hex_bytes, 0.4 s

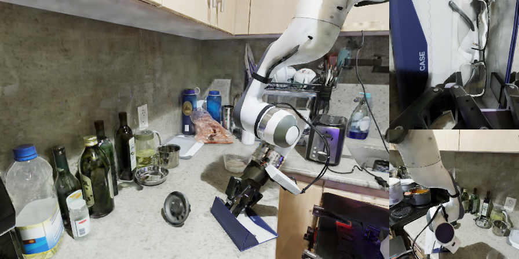R 115 443 566, -56 79 -26, -71 -62 -34, 40. Camera 474, 0 31 95, 100 -1 0

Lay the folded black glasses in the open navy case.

7FD7E47198008008008C0
